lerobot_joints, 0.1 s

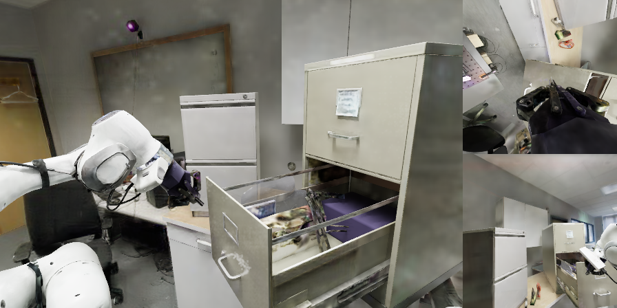R joints -19 -76 2 -164 -1 126 92, 312 -105 371, 56 -23 -80, 75 -26 60, 0. Camera -175 -548 681, 81 53 -25, 54 -84 -5
{"j1.pos": -19.3, "j2.pos": -75.7, "j3.pos": 1.9, "j4.pos": -164.3, "j5.pos": -0.5, "j6.pos": 125.9, "j7.pos": 91.7, "grip.pos": 0}

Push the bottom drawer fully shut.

{"j1.pos": -20.2, "j2.pos": -77.0, "j3.pos": 1.4, "j4.pos": -164.3, "j5.pos": -0.2, "j6.pos": 125.5, "j7.pos": 92.5, "grip.pos": 0}
